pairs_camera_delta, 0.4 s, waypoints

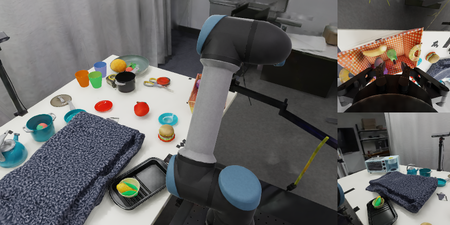R 228 -136 1347, -44 69 57, -45 38 -81, 50. Camera 892, 0 -77 -64

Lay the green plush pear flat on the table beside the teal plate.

position x=-33 y=+47 z=+38 rotation rx=+0.0 ry=+0.0 rz=+0.1 grip=+1
